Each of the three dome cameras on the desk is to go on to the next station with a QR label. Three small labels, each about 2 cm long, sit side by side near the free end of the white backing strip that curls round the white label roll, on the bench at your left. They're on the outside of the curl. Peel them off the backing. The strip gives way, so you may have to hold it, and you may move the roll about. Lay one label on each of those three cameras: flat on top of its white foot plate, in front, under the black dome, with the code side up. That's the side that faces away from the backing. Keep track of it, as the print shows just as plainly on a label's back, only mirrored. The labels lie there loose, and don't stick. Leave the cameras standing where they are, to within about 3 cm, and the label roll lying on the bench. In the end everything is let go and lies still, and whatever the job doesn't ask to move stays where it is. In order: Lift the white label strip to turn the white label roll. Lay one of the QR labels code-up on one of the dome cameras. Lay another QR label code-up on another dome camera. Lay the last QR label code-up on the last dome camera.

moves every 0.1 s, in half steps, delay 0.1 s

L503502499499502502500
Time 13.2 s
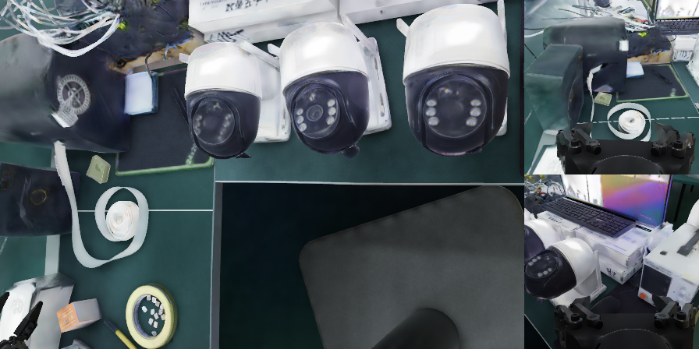C561 R528631282447559561575500566090e535609154 L316630212506560579600499493089e380604102

L503502497500506504500
L509506495500512509500e487470472
L511510494499516513500e484462464
L517516488497522516500
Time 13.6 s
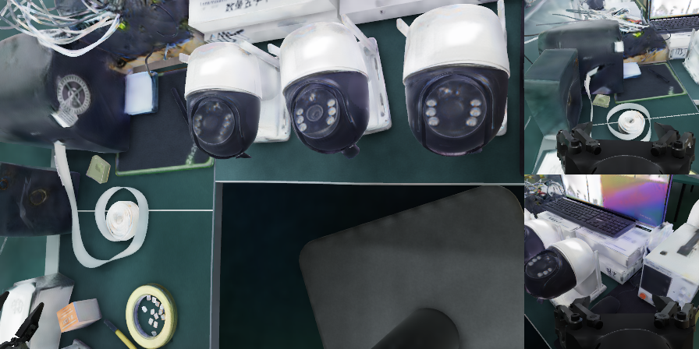C561 R528631282447559561575500566090e535609154 L317631211508561579599506485089e378601099

L518514489498526519500
L519516487498528523500
L521516488498530523500e484458468
L526516487498530523500e480452467
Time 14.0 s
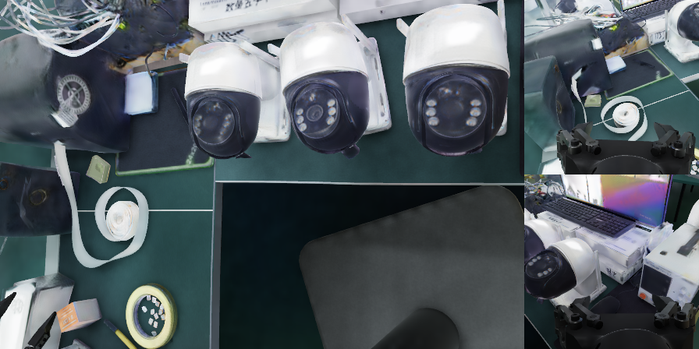C561 R528631282447559561575500566090e535609154 L321633209514563577591522466089e376596095

L524518487498530523500
L524518487498530523500
L523516488498530523500
L523516488498530523500e484466482
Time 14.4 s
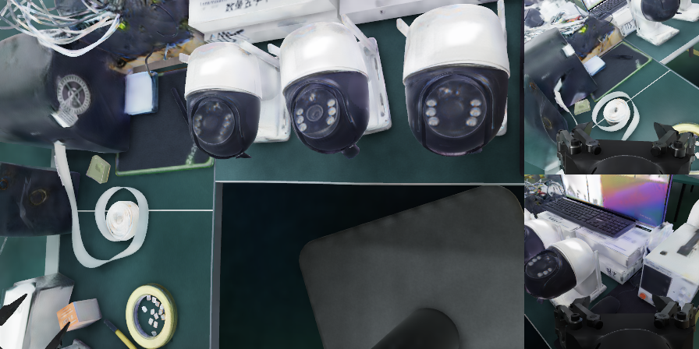C561 R528631282447559561575500566090e535609154 L325636207518566573579535449089e374590091

L523514488498530523500e482464481
L524516487496530522500
L525516489498530523500
L525514489500530524460
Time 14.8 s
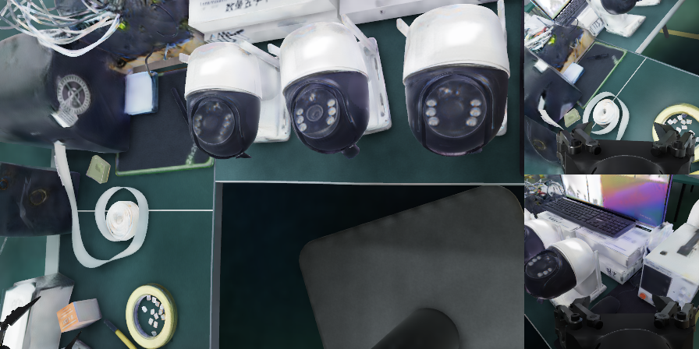C561 R528631282447559561575500566090e535609154 L329640204521570568558546433089e372585088

L525514489499530522460
L523514488499530522460
L522512490500530524460
L525512489498530523467
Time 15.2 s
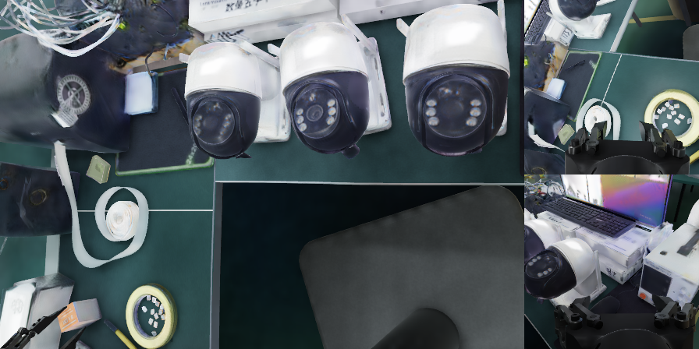C561 R528631282447559561575500566090e535609154 L333643202523575562533554423041e372583087

L527514490499530522481e499480488
L524514491501530522493e495474487
L526514487498532523500
L527512488498532523500
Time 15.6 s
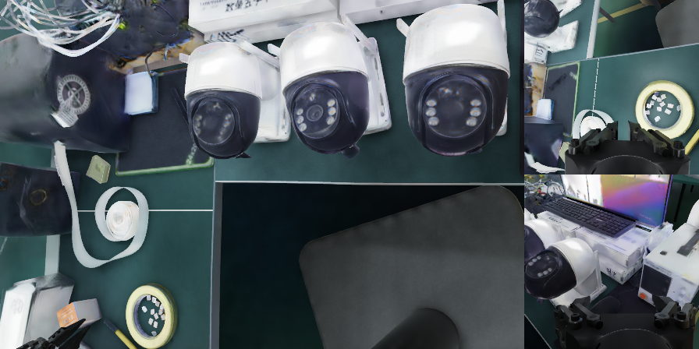C561 R528631282447559561575500566090e535609154 L337646199522579557505557418016e373580085

L526512492501530522500e497474488
L523512493497530521500e469444481
L524514487493532519500
L520512489490532517500
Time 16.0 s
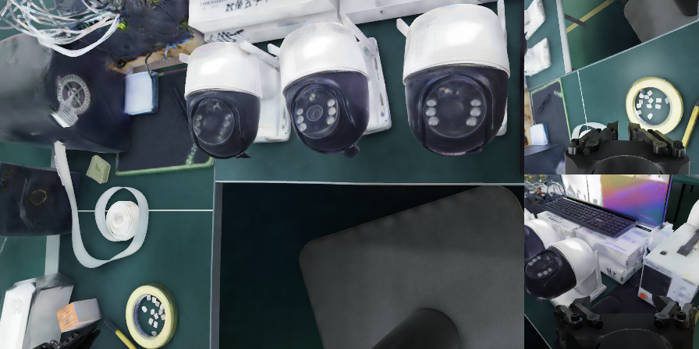C561 R528631282447559561575500566090e535609154 L340648197520584551477554419015e370573083

L516514490486530516500
L511510494484530517500e420444516
L510510493482530516500e409436526
L510510493481532513500
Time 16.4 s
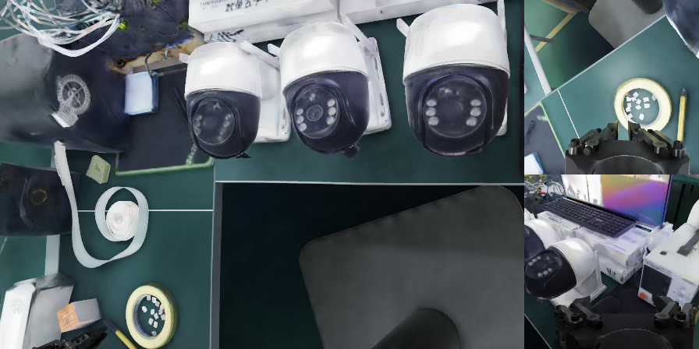C561 R528631282447559561575500566090e535609154 L342651195518592535451539422015e354562086

L505510494479530512500
L505510494478530514500e408444557
L506510496480530515500e406436565
L505510494480530515500
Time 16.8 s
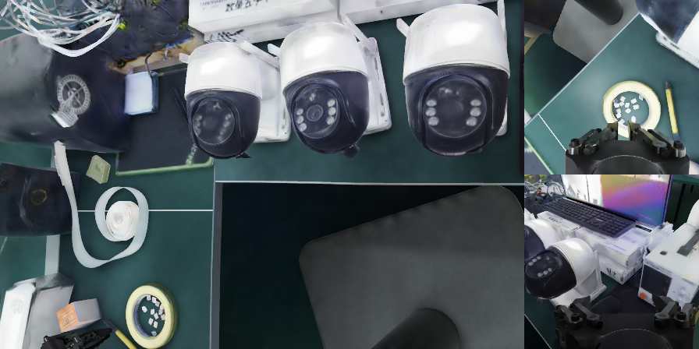C561 R528631282447559561575500566090e535609154 L343653194514598517431522431015e336553097

L503510493480530515500
L505510494479530512500e433466579
L505510494479530512500e436466587
L500510496480530515500
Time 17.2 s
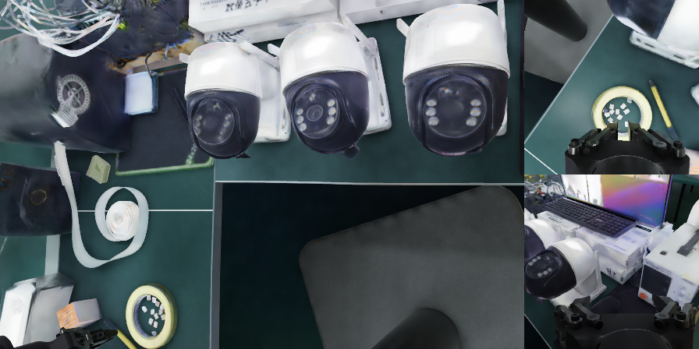C561 R528631282447559561575500566090e535609154 L343655193505600500416504446015e323546112

L502510495480530515500
L504506495488516508500
L504506495488516508500
L502510492482524511500
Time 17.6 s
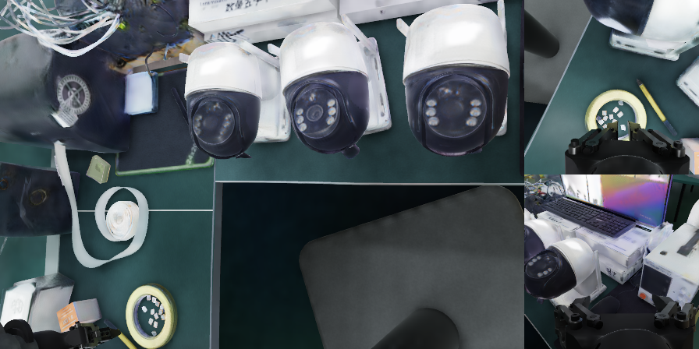C561 R528631282447559561575500566090e535609154 L342656193496599491409493458015e315543125

L504508495488518508500
L501508494487518509500
L499508493483524514500
L502506496488516508500
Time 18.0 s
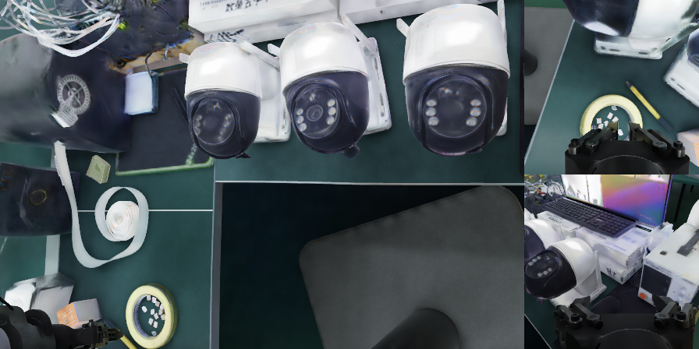C561 R528631282447559561575500566090e535609154 L342657192484597480405480477015e310542141

L501508494488516508500
L499508493483524512500
L502508495484522510500
L501508494485518509500e500480592
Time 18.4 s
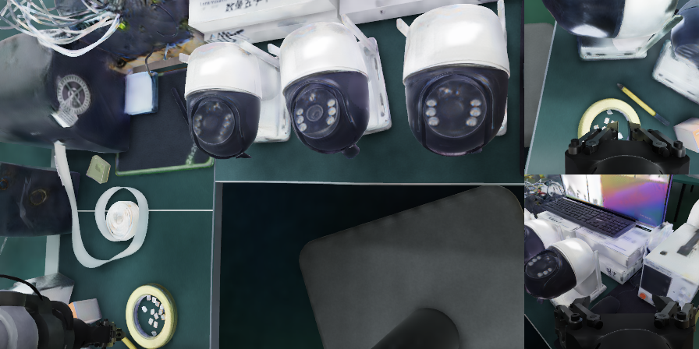C561 R528631282447559561575500566090e535609154 L343658192475593474404472492015e308540157

L498506495490512507500e503472580
L496502500496508505500
L497502497
Le502494514
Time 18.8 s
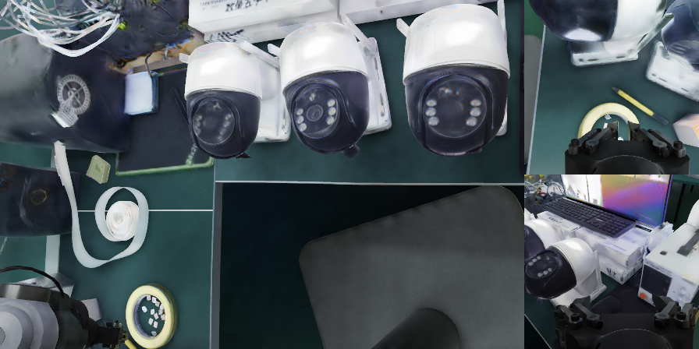C561 R528631282447559561575500566090e535609154 L343659191470591471405469500015e308538168

Le501494512
hold
hold
hold
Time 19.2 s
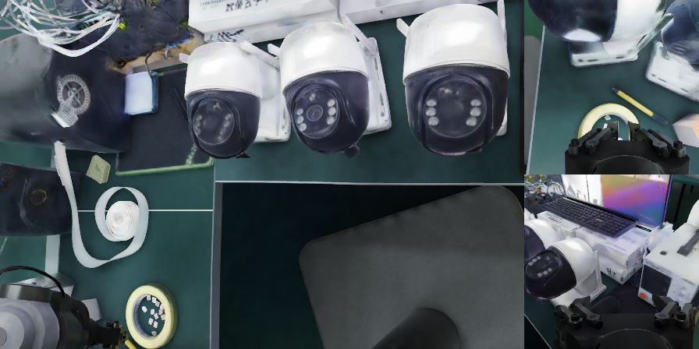C561 R528631282447559561575500566090e535609154 L342659191470591471405469500015e309537168

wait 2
L499500502500496500500
L498498504503494499500
L499498506509488495500
L502498505511480494500e498478466
L501496507517474492500e499480453
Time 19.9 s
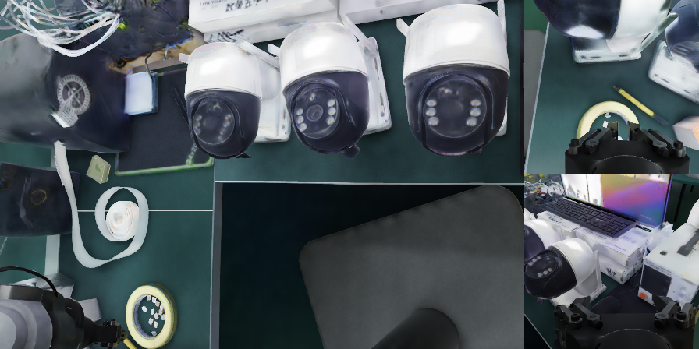C561 R528631282447559561575500566090e535609154 L342659191474593473405471492015e308537164

L497494507519470491500
L500496504518466490500
L500496509518468490500
L500496509520468489500
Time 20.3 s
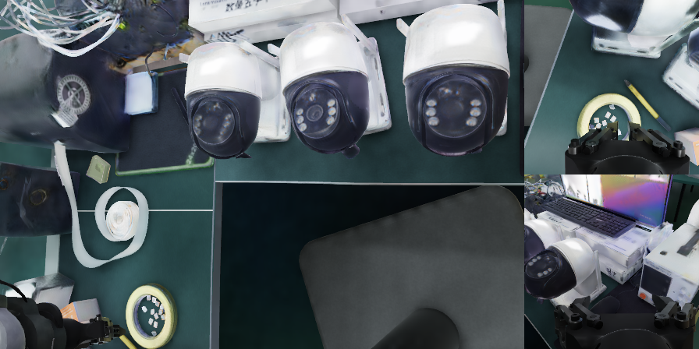C561 R528631282447559561575500566090e535609154 L342659193485597481408479468015e309537148

L500494509522466490500
L503494508520466489500
L500494513520468489500
L500494515520468489500
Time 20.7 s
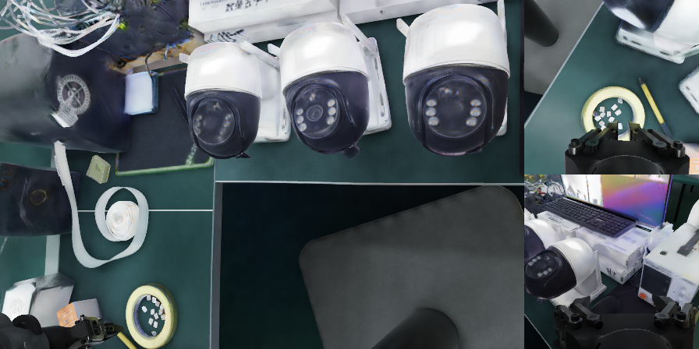C561 R528631282447559561575500566090e535609154 L342658194495600493417492444015e315545126

L500494513520468489500
L499494513521468492500
L499494513521468492500
L499494511520468489500
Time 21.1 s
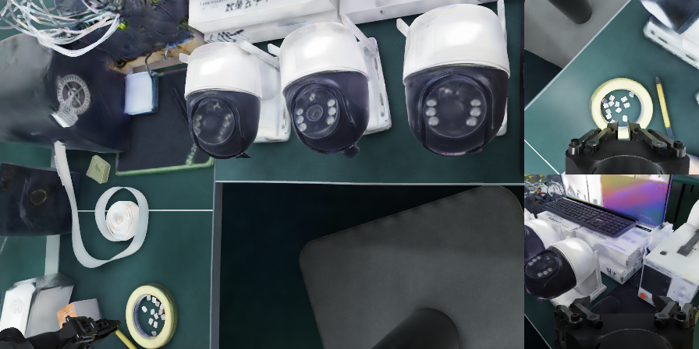C561 R528631282447559561575500566090e535609154 L341657197502600507432506427015e325553109

L498494508520466489500
L498496508519466491500e552516449
L500496509519468491500e552514453
L498494508520468489500
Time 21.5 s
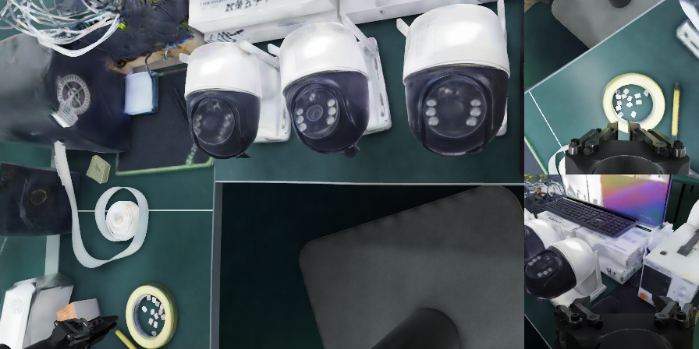C561 R528631282447559561575500566090e535609154 L341656199505597525455524414015e339559096

L497494507520468489500
L497496507518468490500
L498496508518466490500
L499496513518468490500
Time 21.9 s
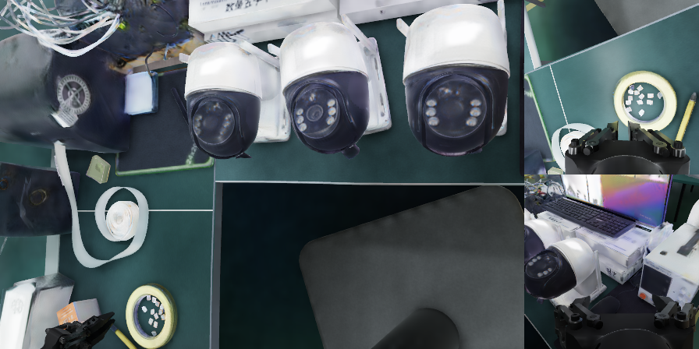C561 R528631282447559561575500566090e535609154 L340656201504593538476537410015e349563089

L500496515516468490500
L496498522508472493508
L495502526501478494508
L495500531499482493506
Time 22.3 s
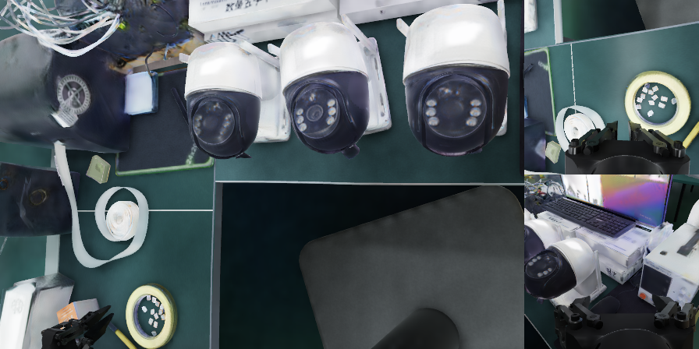C561 R528631282447559561575500566090e535609154 L339656204500589545498545411019e356568086

L496502518498488495500
L496502518495492498514
L494506522493490497513
L490504531493488497509
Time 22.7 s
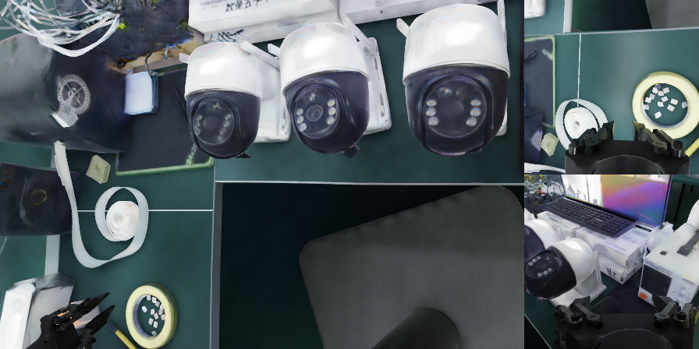C561 R528631282447559561575500566090e535609154 L338656209498591542509542410033e350573092

L492506527491486496500
L493502525493490497500
L494504523493490497513
L492506527490488498513
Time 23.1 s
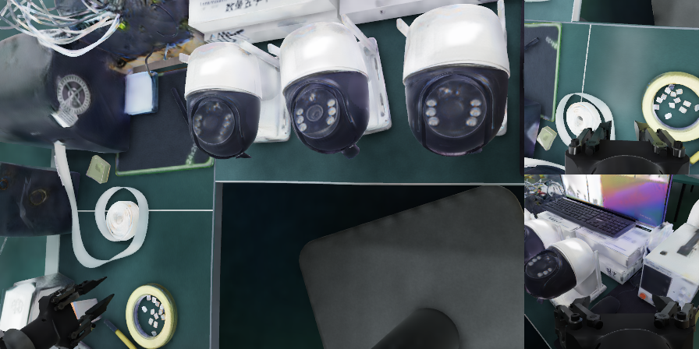C561 R528631282447559561575500566090e535609154 L336657214496593536518536408039e341576101

L491506529490490498509
L491504529491490496500
L492506527489488495500
L490504526491488496514
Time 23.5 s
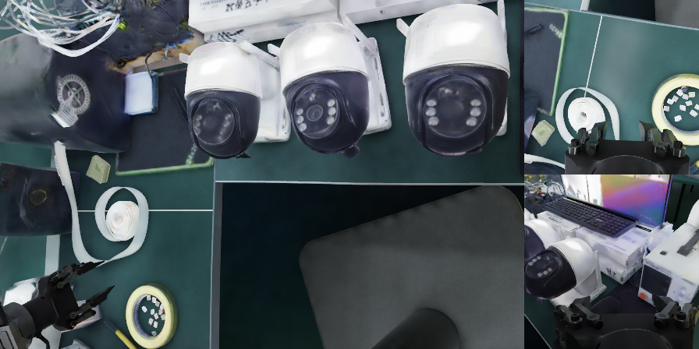C561 R528631282447559561575500566090e535609154 L334658219496595529525530408048e334578110

L490504526491488496514
L492506527490488498509e463498558
L491506529490490498500e464496558
L490506526488490497500
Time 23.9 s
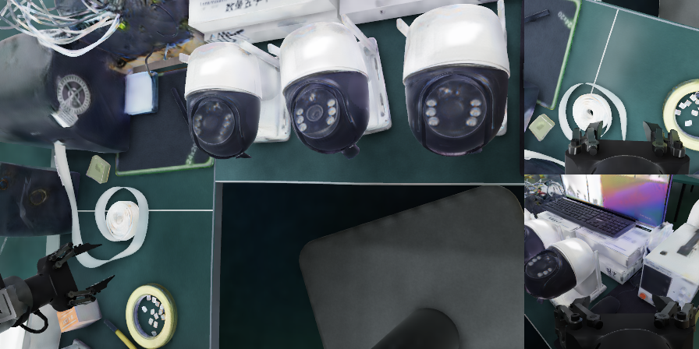C561 R528631282447559561575500566090e535609154 L332659225496598521534522409061e327580122

L490506526491488496514
L488504530493488497514
L490506526491488496509e484508554
L491504529491486496500e480502557
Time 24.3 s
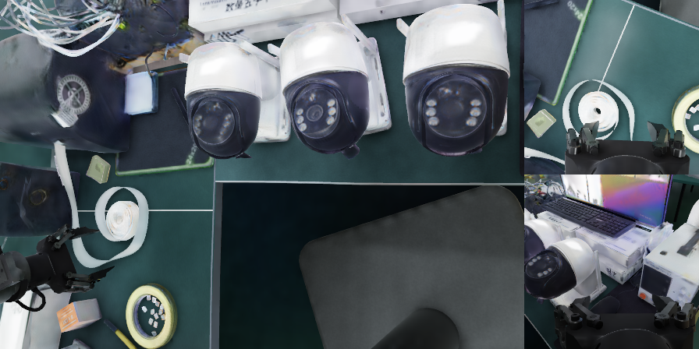C561 R528631282447559561575500566090e535609154 L330660230496599515542515410073e325583132

L488504525488488497500
L494504517495494498500
L495506515496494498513
L495510515495490498513e488494532
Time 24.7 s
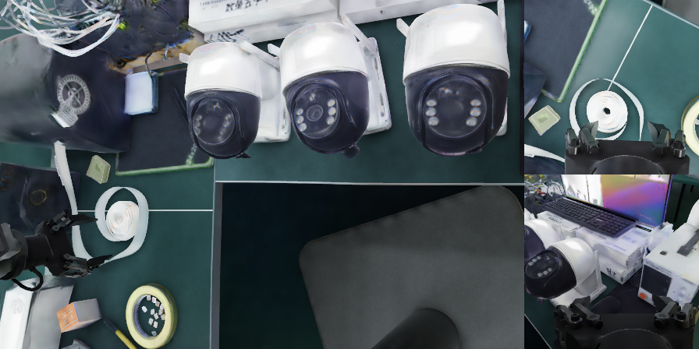C561 R528631282447559561575500566090e535609154 L329661234497600509548510413075e323585141

L496510518495490498509e486490535
L492508514494492499500
L496506514495492498500
L496506514495494498500
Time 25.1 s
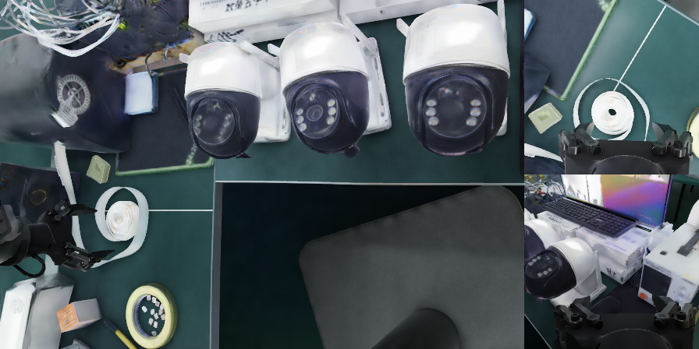C561 R528631282447559561575500566090e535609154 L328663237498600505553506416086e321584146

L495506511496494498500e489486524
L499504506e484478515
L494504504497496501500
L499506506
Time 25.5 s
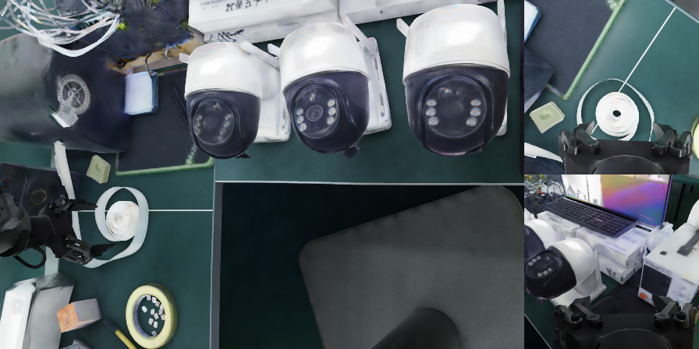C561 R528631282447559561575500566090e535609154 L326664240498600503557504418086e320583151

L501508507498496499500
L499508506497496497500e492488514
L499508506497496497500e489484515
L493504506497494501500
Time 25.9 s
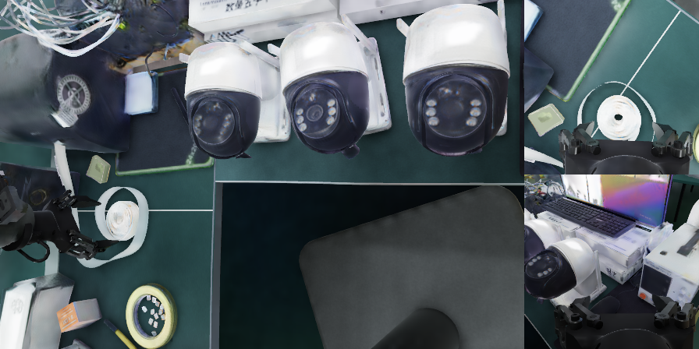C561 R528631282447559561575500566090e535609154 L327665241499600502558502419086e320583153

L499506506
L501506507498496499500
L499504502
L501506503e490484507
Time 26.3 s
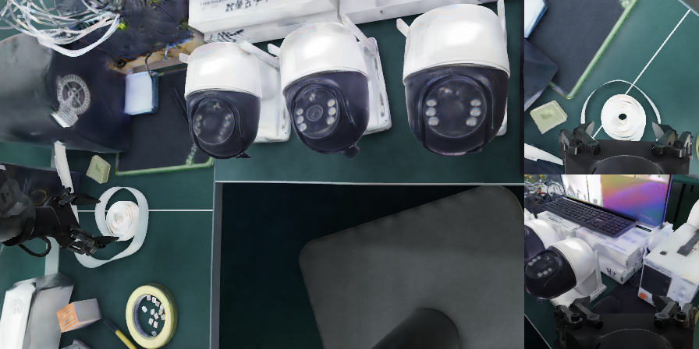C561 R528631282447559561575500566090e535609154 L326666242499600500561501421086e319583155

L501508503501496498500e493488506
L497508501
L499508502
L502504501
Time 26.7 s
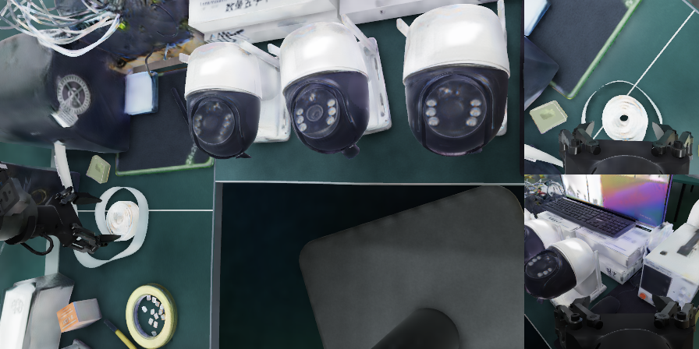C561 R528631282447559561575500566090e535609154 L326668243499600501562501422086e319582156

hold
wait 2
L503508499
L503516499
L503518499
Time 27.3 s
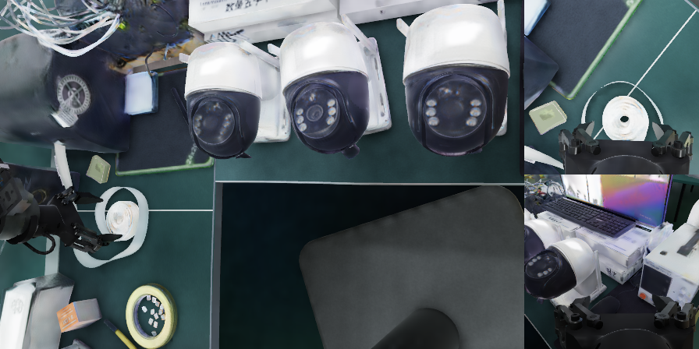C561 R528631282447559561575500566090e535609154 L326669243499600501562501422086e319583156

L503516499
L503514497
L503514497
L503508499e496494505
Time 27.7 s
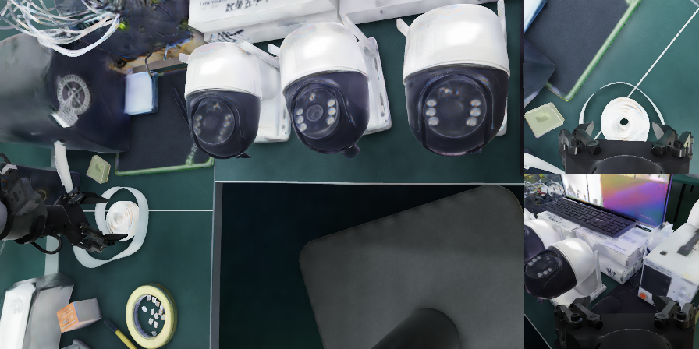C561 R528631282447559561575500566090e535609154 L326672243499600501562501422086e320583156

L501508498e495490506
L498508499
L498510499
L503510499
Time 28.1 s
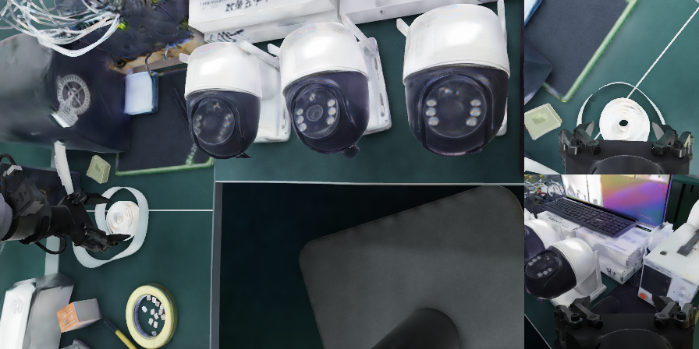C561 R528631282447559561575500566090e535609154 L326673243499600501562501422086e319583157

L503510499
L503512497
L503512497
L503508497
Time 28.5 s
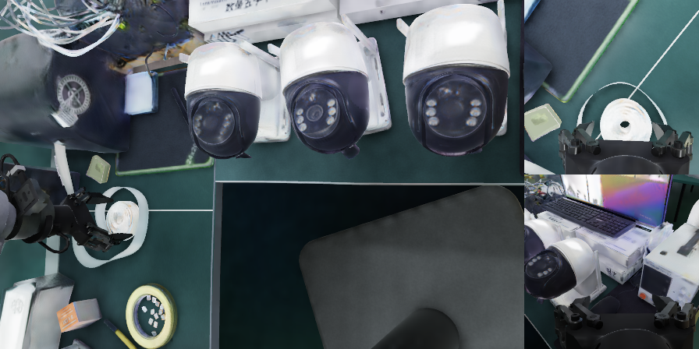C561 R528631282447559561575500566090e535609154 L326675243499600501562501422086e320583157

L503508499e497494507
L503512499e497494507
L498510499
L498504499
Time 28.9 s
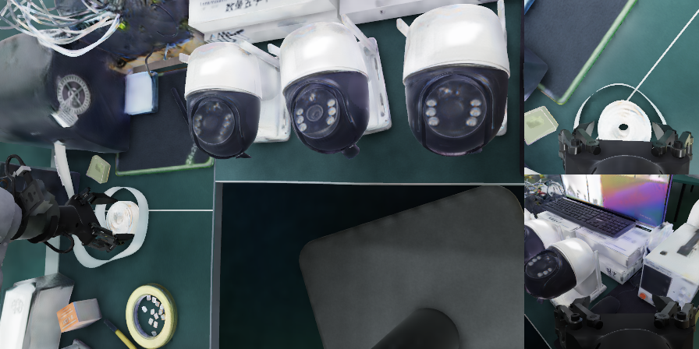C561 R528631282447559561575500566090e535609154 L326677243499600501562501422086e319583157

L502502501
hold
L503500499498500499466
L503500499498500499466
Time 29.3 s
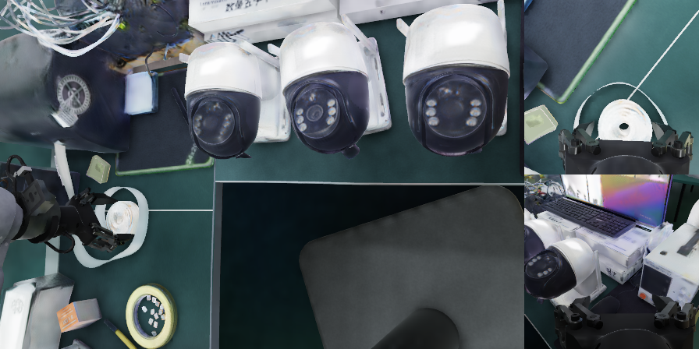C561 R528631282447559561575500566090e535609154 L326677242499600501562501422081e319583157

L502500501500500500476
L499500502500500500480
L500500500500500500480
L500500500500500500480
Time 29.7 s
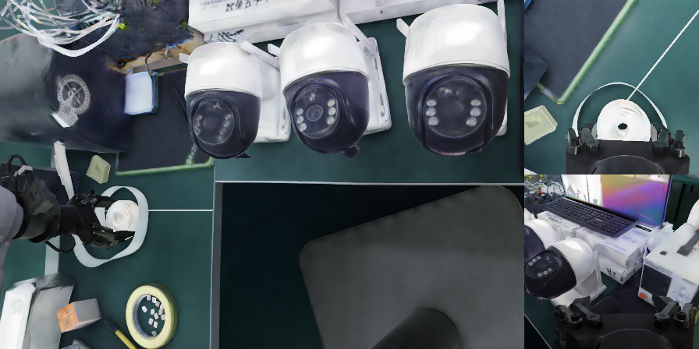C561 R528631282447559561575500566090e535609154 L326677242499600500562501422073e319583157

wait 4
L501494494
L501488489
L500488485
L503490484
L503492484
